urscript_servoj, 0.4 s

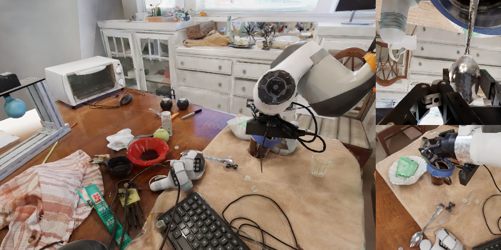R joints 29 9 -30 -140 -78 126 137, 488 -182 173, 16 -83 -54, 98 22 -5, 43. Camera 373 514 513, 47 -71 -53, -84 -53 -3
servoj([0.5005, 0.1524, -0.5260, -2.4464, -1.3669, 2.2062, 2.3942])
rq_move(130)

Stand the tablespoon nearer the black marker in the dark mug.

servoj([0.4948, 0.1583, -0.5230, -2.4522, -1.3948, 2.2228, 2.4315])
rq_move(245)
